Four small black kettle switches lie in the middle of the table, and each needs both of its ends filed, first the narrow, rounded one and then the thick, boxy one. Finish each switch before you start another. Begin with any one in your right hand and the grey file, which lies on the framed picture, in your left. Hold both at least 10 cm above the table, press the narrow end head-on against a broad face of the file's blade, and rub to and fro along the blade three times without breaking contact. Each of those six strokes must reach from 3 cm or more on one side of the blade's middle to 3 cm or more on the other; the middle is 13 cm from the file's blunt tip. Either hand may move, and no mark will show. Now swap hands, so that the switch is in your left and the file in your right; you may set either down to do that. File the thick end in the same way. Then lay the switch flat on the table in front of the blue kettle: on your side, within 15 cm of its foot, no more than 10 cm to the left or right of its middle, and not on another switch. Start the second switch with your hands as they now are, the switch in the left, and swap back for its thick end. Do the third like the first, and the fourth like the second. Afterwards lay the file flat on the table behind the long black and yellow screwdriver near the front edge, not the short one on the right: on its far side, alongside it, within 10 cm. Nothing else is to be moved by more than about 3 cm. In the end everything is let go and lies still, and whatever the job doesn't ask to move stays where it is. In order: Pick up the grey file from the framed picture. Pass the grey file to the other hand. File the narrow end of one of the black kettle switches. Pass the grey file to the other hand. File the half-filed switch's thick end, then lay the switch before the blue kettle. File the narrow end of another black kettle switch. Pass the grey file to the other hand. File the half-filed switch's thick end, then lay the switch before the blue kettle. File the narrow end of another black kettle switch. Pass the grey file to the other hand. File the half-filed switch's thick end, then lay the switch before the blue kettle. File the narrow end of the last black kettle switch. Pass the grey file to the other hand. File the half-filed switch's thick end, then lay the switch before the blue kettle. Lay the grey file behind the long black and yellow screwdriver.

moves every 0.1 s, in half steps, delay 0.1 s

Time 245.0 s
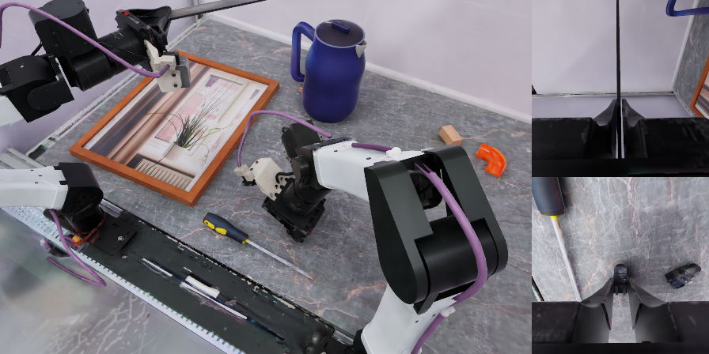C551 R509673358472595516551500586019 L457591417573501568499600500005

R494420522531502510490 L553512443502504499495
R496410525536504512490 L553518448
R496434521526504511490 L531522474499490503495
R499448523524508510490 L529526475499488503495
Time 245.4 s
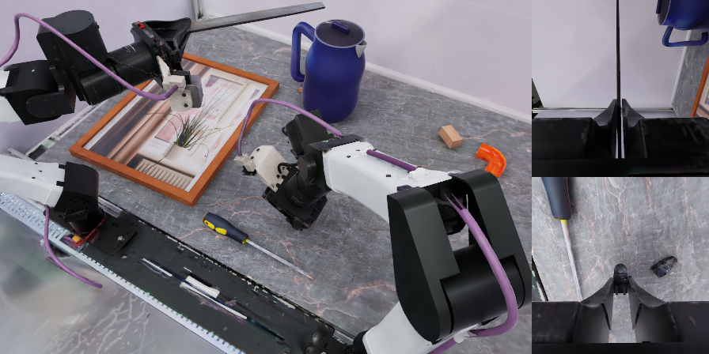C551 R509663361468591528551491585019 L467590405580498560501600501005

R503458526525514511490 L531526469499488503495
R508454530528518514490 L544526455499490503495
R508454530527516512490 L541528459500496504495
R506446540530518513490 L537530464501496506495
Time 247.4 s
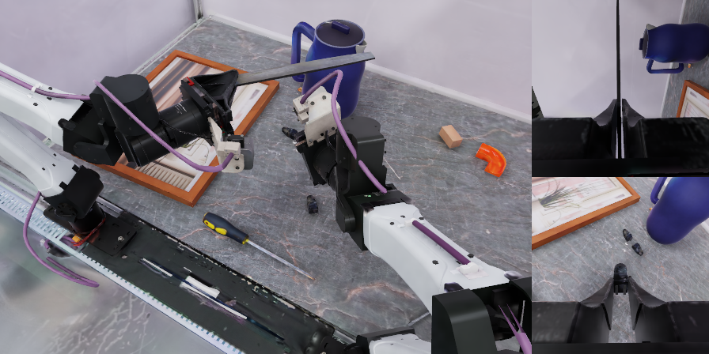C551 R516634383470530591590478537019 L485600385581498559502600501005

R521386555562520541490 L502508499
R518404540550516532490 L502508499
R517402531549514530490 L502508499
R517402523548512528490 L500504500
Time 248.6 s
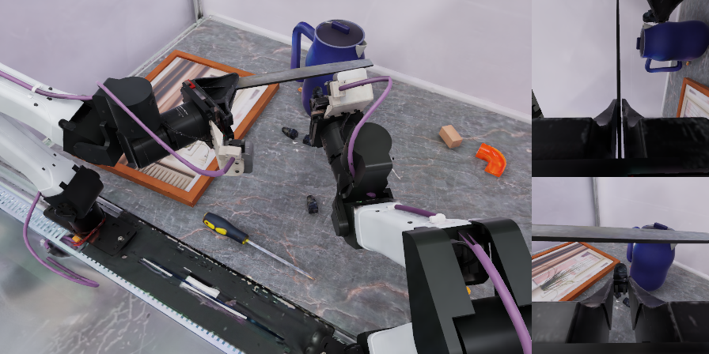C551 R518615394480483597598496519019 L485601385581500559499600502005

R509452500520504512490
R508456498519504510490
R508462498517504509490
R506466499514504508490
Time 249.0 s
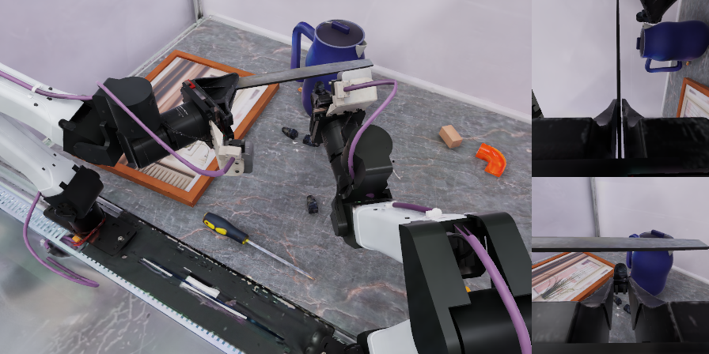C551 R519613394482477596598498518019 L485601385581500559499600502005

R506472499511504508490
R506474499510504506490
R506474499510502506490
R505478497509502504490
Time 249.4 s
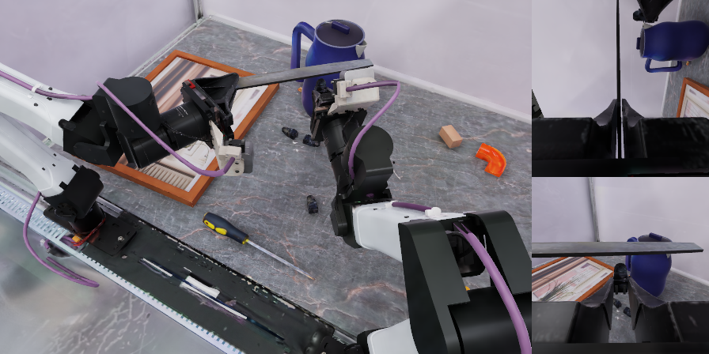C551 R519611394483475595599499517019 L485601385581500559499600502005

R503482498506502503490
R500490500
R500496500
hold
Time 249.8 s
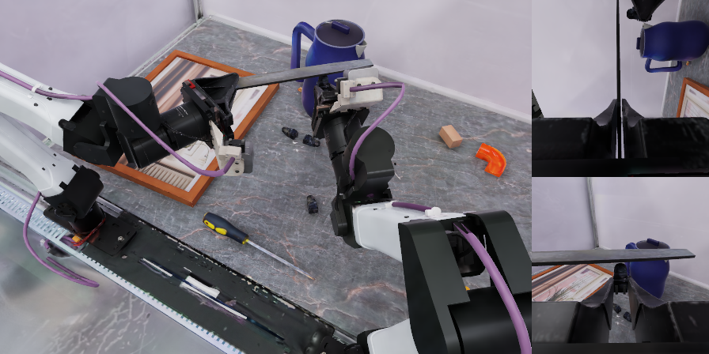C551 R520609394485471595599501516019 L485601385581500559499600502005

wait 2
R499494498
R498486497
R497476495
R498466492
R498462492
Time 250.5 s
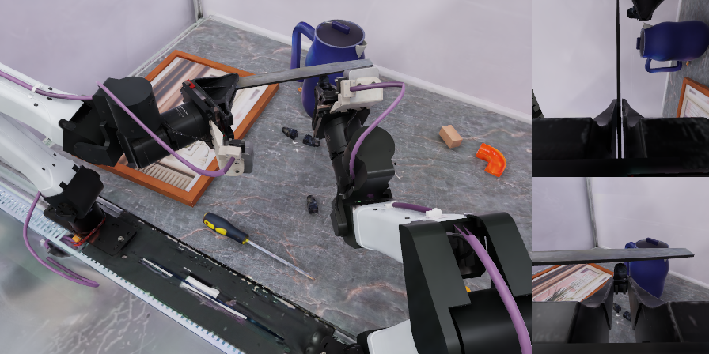C551 R520609393485472595599501515019 L485601385581500559499600502005

R497466495
R495474498
R496484500
R496482500
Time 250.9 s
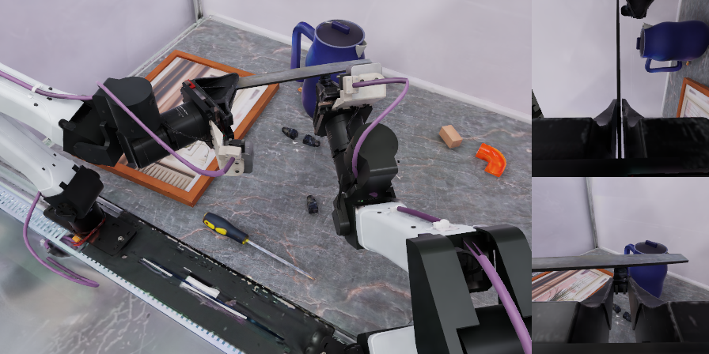C551 R521607393486472595599501515019 L485601385581500559499600502005

R496478500
R496478500
R495478498
R495484498
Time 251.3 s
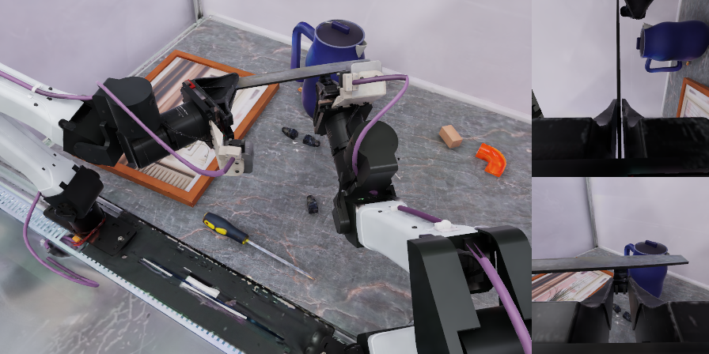C551 R520606393486473595599501515019 L485601385581500559499600501005

R496490497
R496490497
R497492499
R497492499
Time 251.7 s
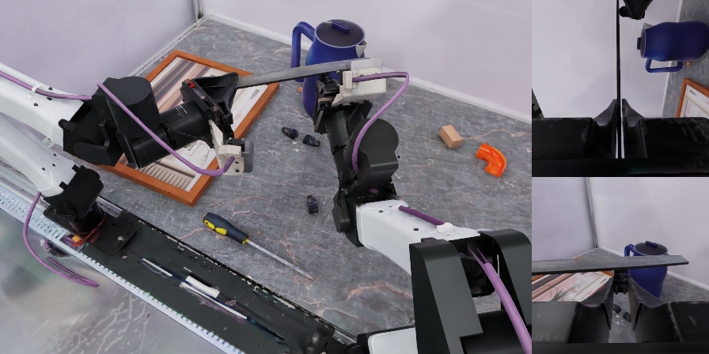C551 R520605393486473595599501515019 L485601385581500559499600501005

R497492499
R497494499
R497494499
R499494498
R499494498
R500494500
R500494500
R499494498
R500496500
R500496500
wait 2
L502504499
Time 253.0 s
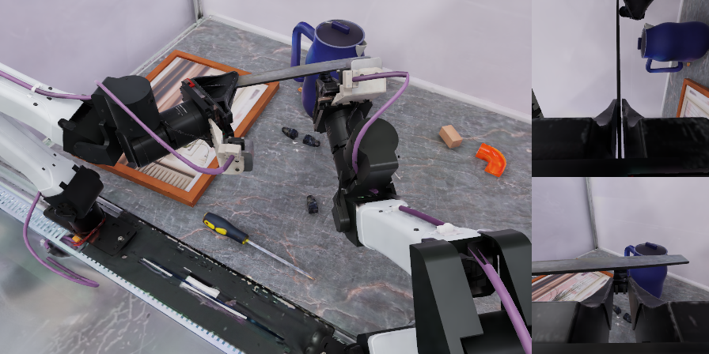C551 R520605393486472595599501515019 L485601385581499559500600501005

L502504499
L502504499
R500496500 L502504499
R500496500 L502504499
R500494500 L502506499
R500494500 L502504499
R500494500 L500504500
R500494500 L500504500
R500494500 L502506499
R500494500 L500506500
R500494500 L502506499
R499496498 L502506499
R501496497 L502504499
R501496497 L502504499
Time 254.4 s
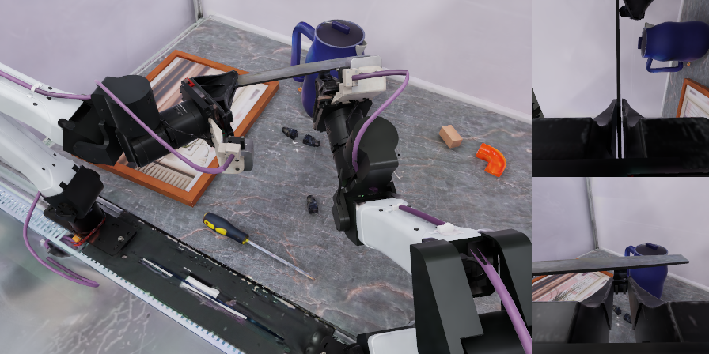C551 R520604393486472595599501515019 L485600386581499559500600501005

R501496497 L502504499
R501496497 L502504499
R501496497 L500504500
R502496499 L500504500
R502496499 L500504500
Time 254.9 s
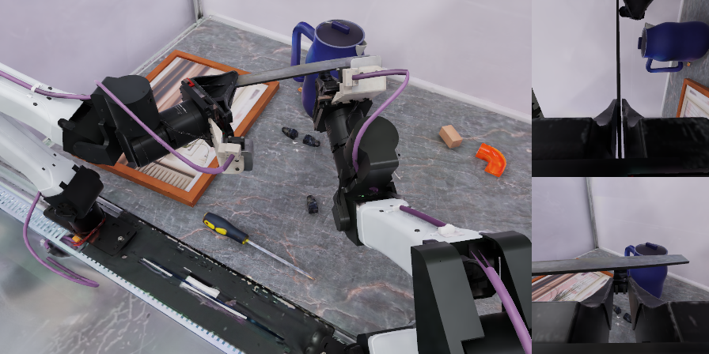C551 R520604393486473595599501515019 L485600385581499559500600501005

R502496499 L500504500
L500504500
R502496499 L500504500
L500504500
L500504500
L500504500
L500504500
L500504500
L500504500
L500504500
L500504500
L500504500
R499498498503500494490 L500504500
R499500498503502489490 L500504500
R476500493504496486490 L500504500
R455502488505490484490 L500504500
R425502480505482488490 L500504500
R400502473504474491490 L500504500
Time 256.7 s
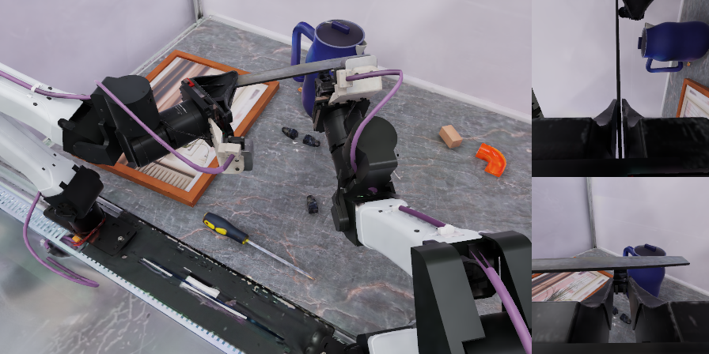C551 R519604393484472595599496515019 L485600385580499559501600501005

R409506475502474495490 L502504499
R408506471500472496490 L502506499
R406508467501470497490 L503506498
R409506468501470497490 L503506498
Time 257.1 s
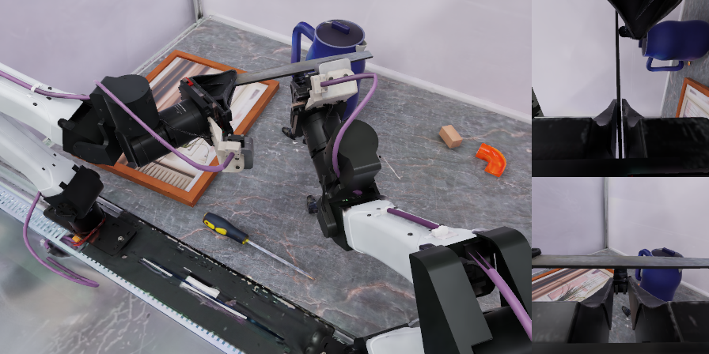C551 R508604390476472593597494524019 L485600386580499560501600501005

R409506464498466505490 L503506498
R410504461494464515490 L503506498
R433504471493468520490 L503506498
R457502480491474525490 L503506498
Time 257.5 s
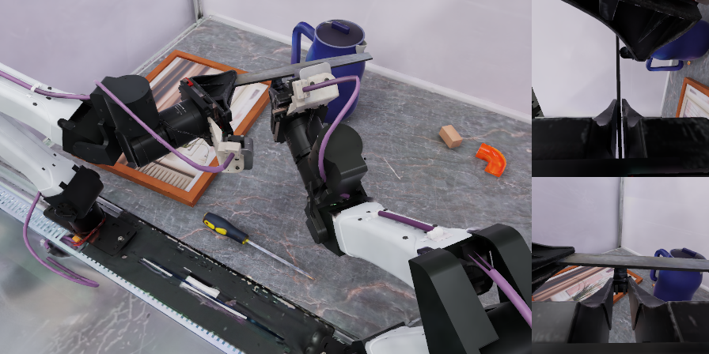C551 R499604387468473591595497532019 L485600386580499560501600501005

R503500498494488522490 L503504498
R535500510497498515490 L503504498
R539500513499502510490 L503504498
R564498520499514507490 L503504496
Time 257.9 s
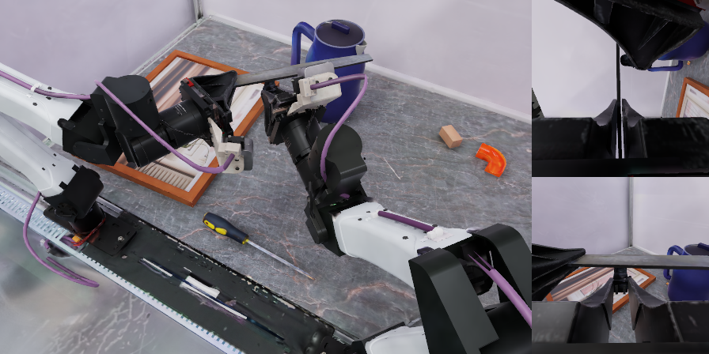C551 R497605386464473589592505539019 L485601386580499560500600501005

R590498526502526508490
R593496528502530508490
R607494528502536508490 L496500500
R613494527502538508490 L495500503
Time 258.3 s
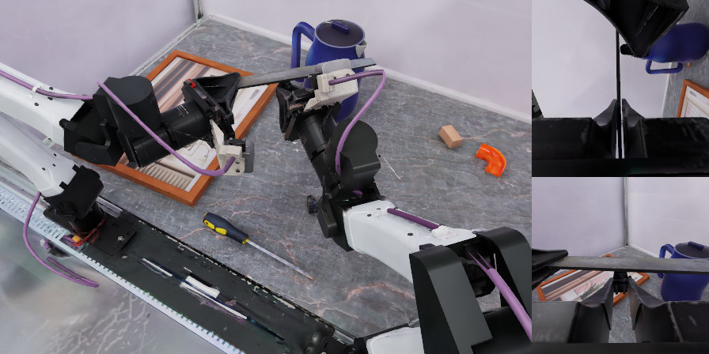C551 R504605389467474591593505536019 L486601385581500558499600502005

R605494524502538508490 L493500504
R608494522504540500490 L493500504
R606494519507542492490 L492500507
R587496513508538482490 L492500507
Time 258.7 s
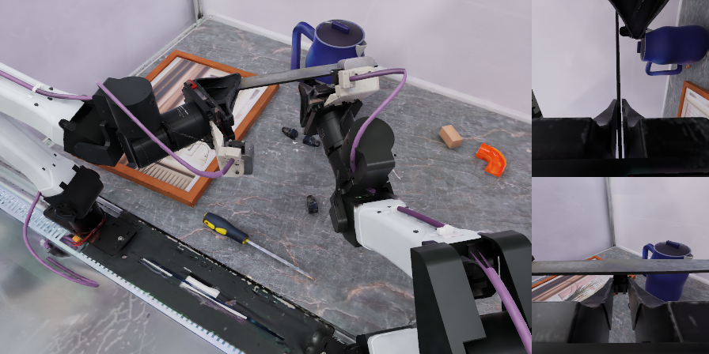C551 R514605392475474593596505527019 L486601384582500557499600502005

R562496509509534475490 L490500508499494498495
R509498500507518480490 L491500509499494498495
R474500494505506488490 L491500509500494500495
R474500494503504494490 L491500509500494500495
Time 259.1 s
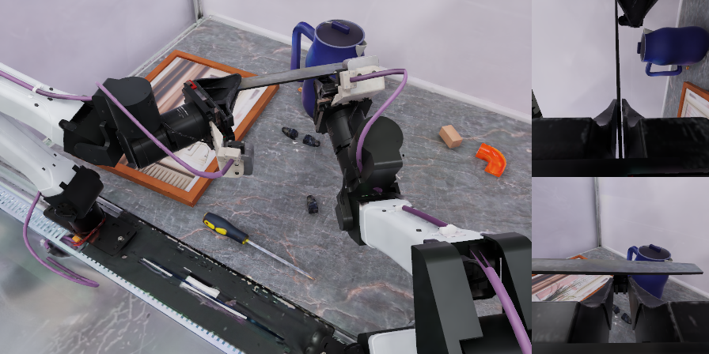C551 R519604393480473594598495519019 L486601384582499557500600501005

R447500486503492496490 L493500508
R425500480503482496490 L497500506
R420502480501480497490 L500500504
R412502473502474499490
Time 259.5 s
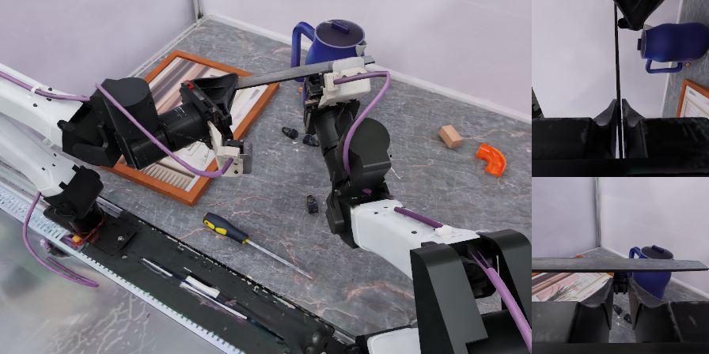C551 R514604391479472594598493520019 L485601385581499559500600501005

R406500467502472499490 L506500499
R415500470502472499490 L507500496
R406500463500468504490 L507500496
R405498461499464510490 L508500493
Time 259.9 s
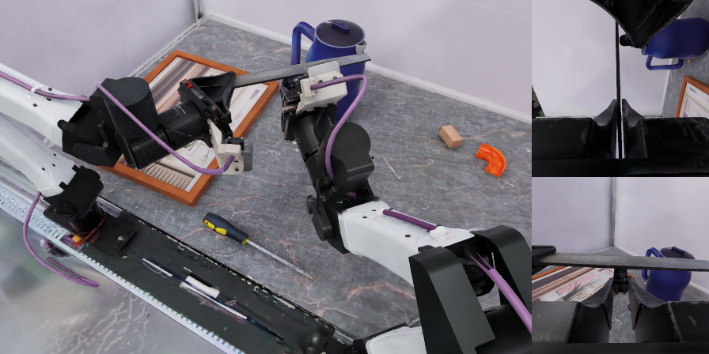C551 R504605389472473592596494527019 L484601386579499561500600501005

R422498466496466521490 L508500493
R442496473492470527490 L508500493
R492494493496484525490 L506500494
R524494507497496520490 L506498494
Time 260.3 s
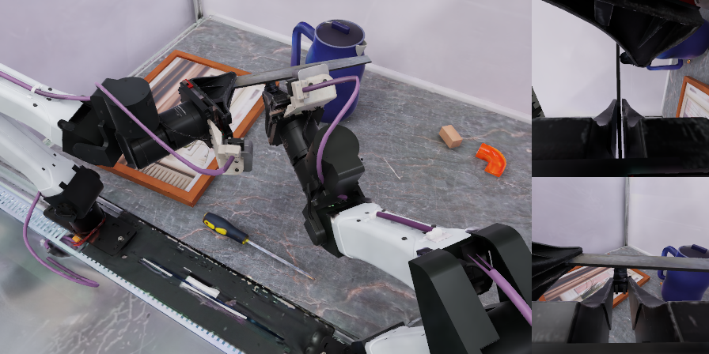C551 R497605386467474591594502535019 L484601386580499560500600501005

R527494508501498513490 L506498494
R550494516500508509490 L506498494
R576494522502520508490 L503498496
R583494525502526508490
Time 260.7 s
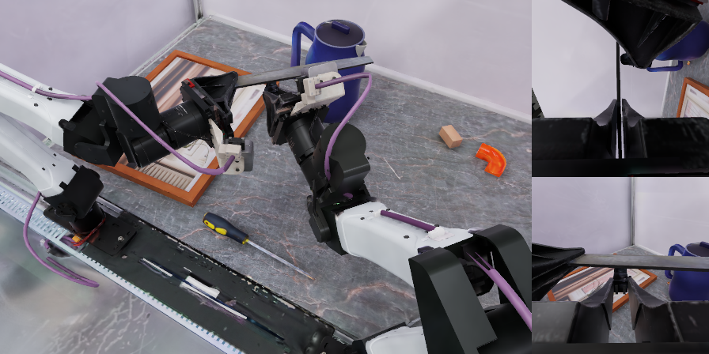C551 R498605387463474589592506539019 L485601386581500559499600502005

R602492528504534507490 L497496499
R610490528504538507490 L494496501
R606490526505538509490 L494496501
R614490524505542502490 L493496504
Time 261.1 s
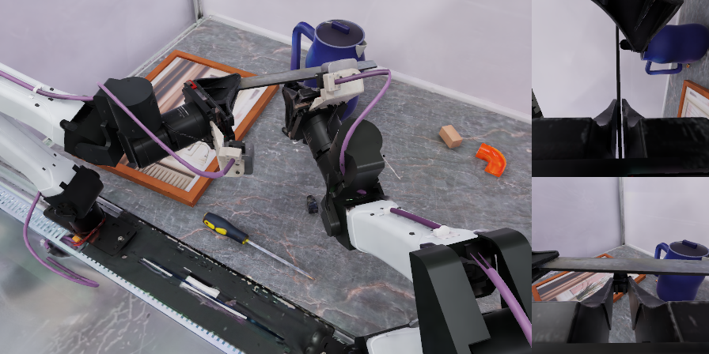C551 R508606390470474592594506533019 L486601385582500557499600502005

R617490522507544496490 L491496505
R604492518508542486490 L492496507
R580494513510538476490 L492496507499494498495
R524494503509522479490 L492496507499494498495
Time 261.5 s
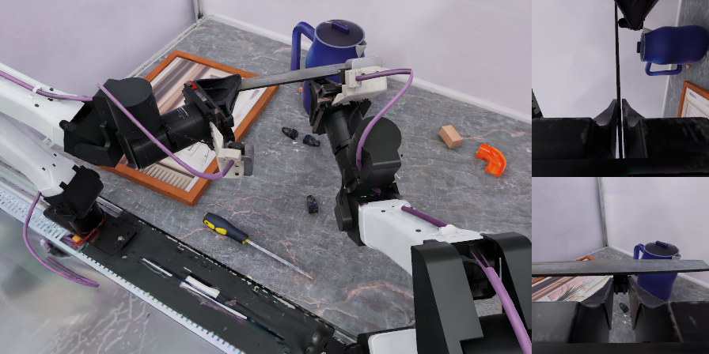C551 R518605392479473594597501522019 L486601384582500557499600502005

R485496497507510484490 L492496507
R455496488505500493490 L493498508
R431496483504490495490 L495496507
R431498483503486496490 L498498505
